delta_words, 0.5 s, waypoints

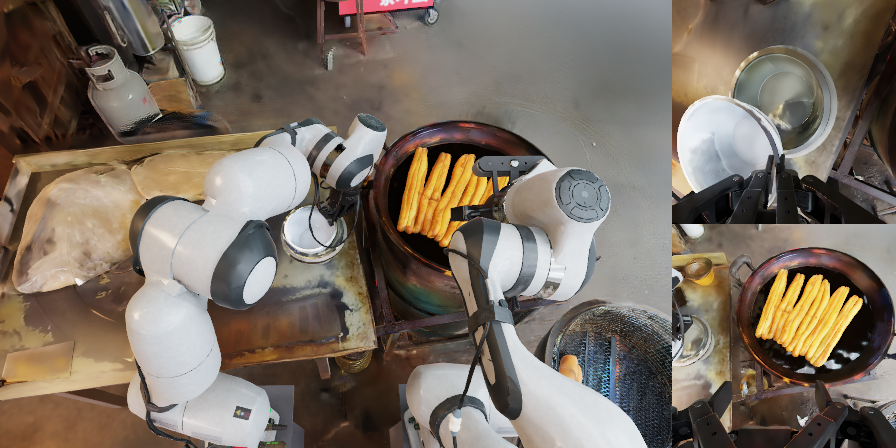R 287 714 445, -2 88 48, 100 2 0, 90. L -34 951 583, -28 95 -12, 87 30 39, 7. Camera 1162, -2 86 52, 100 2 0

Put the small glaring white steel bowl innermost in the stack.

L right 2 down 19 away 36 tipaway 0 close 7
